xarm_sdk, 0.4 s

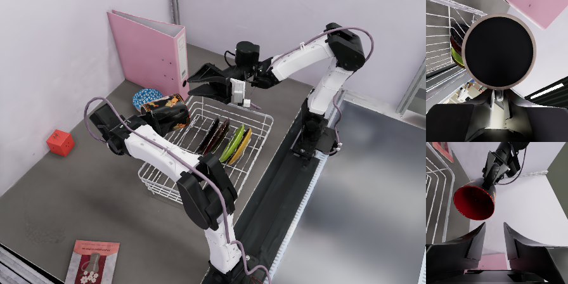R 337 -64 291, 34 94 4, 8 -7 99, 44. L 342 71 280, 9 -89 -45, 51 -35 79, 19. Camera -107 614 1031, 31 -55 -78, -87 -49 0
right.set_servo_cartesian([336.8, -64.2, 290.9, 87.6, -5.8, 160.1])
right.set_gripper_position(428)
left.set_servo_cartesian([342.2, 70.8, 280.3, 119.6, 24.8, 19.1])
left.set_gripper_position(180)

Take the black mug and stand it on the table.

right.set_servo_cartesian([347.0, -43.6, 287.0, 86.5, -5.7, 161.3])
left.set_servo_cartesian([341.9, 70.8, 280.2, 119.6, 24.8, 19.1])
left.set_gripper_position(0)
